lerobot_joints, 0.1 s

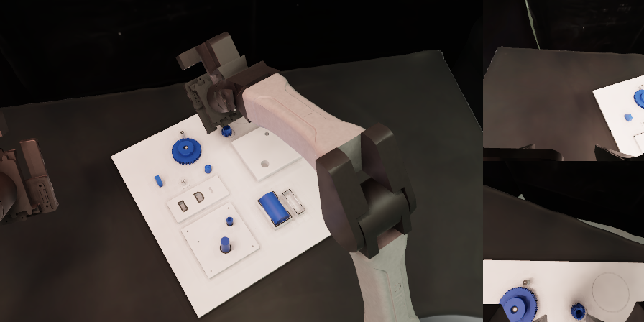R joints 19 123 102 -31 -1 -1, 498 -79 72, 57 21 -80, 34 -94 -1, 46. L joints -1 72 71 -40 -1 0, 340 245 219, 75 0 -66, -1 -100 -1, 72. Camera -4 -3 809, 47 -12 -87, -25 -97 0
{"right_j1.pos": 18.6, "right_j2.pos": 122.9, "right_j3.pos": 101.5, "right_j4.pos": -31.5, "right_j5.pos": -0.9, "right_j6.pos": -0.5, "right_grip.pos": 62, "left_j1.pos": -1.2, "left_j2.pos": 72.2, "left_j3.pos": 71.2, "left_j4.pos": -40.1, "left_j5.pos": -0.9, "left_j6.pos": 0.0, "left_grip.pos": 97}

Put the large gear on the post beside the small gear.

{"right_j1.pos": 16.7, "right_j2.pos": 122.5, "right_j3.pos": 96.8, "right_j4.pos": -26.3, "right_j5.pos": 0.2, "right_j6.pos": -0.2, "right_grip.pos": 63, "left_j1.pos": -1.2, "left_j2.pos": 72.2, "left_j3.pos": 71.2, "left_j4.pos": -40.1, "left_j5.pos": -0.9, "left_j6.pos": 0.0, "left_grip.pos": 97}
